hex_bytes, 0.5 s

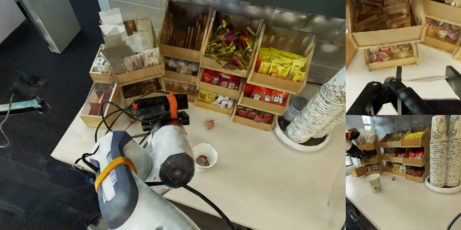R -38 626 382, -12 64 76, 99 0 16, 64. Camera 841, -1 86 52, 100 1 0

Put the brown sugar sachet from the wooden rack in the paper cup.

61D9ED6CC7CB77C8947E9
